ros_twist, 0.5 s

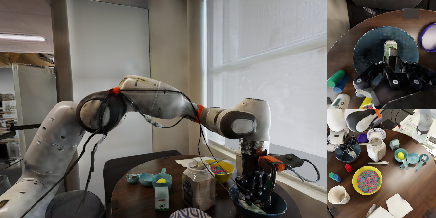R 660 -225 58, -1 0 -100, -99 10 0, 33. Camera 158 -562 416, 44 89 -7, 90 -44 -2

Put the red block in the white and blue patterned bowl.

twist: {linear: {x: 0.000, y: 0.000, z: 0.000}, angular: {x: 0.00, y: -0.01, z: 0.00}}
gripper: {position: 0.037}
